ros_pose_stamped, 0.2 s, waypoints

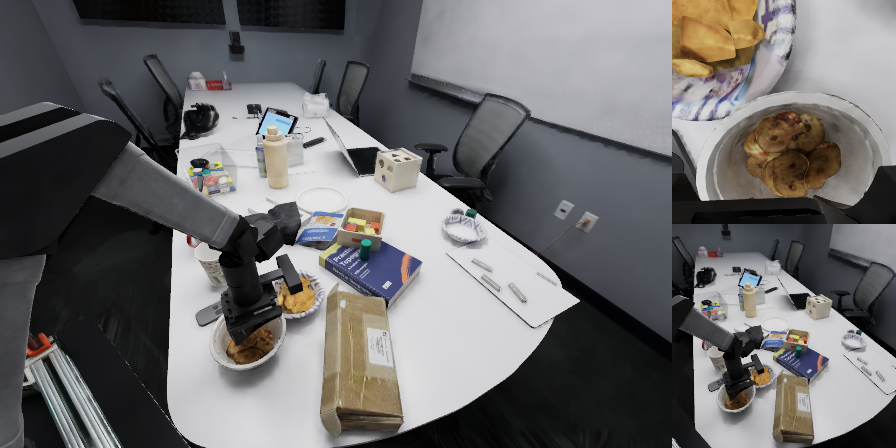R 309 56 64, 3 -4 -100, -47 -88 2, 52. Camera 163 -281 580, 67 45 -59, 58 -82 4
pose: {position: {x: 0.3092, y: 0.0556, z: 0.0642}, orientation: {x: 0.970, y: -0.242, z: 0.017, w: 0.016}}
gripper: {position: 0.0515}

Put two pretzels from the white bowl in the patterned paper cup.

pose: {position: {x: 0.3106, y: 0.0586, z: 0.0462}, orientation: {x: 0.972, y: -0.227, z: 0.025, w: 0.052}}
gripper: {position: 0.0519}
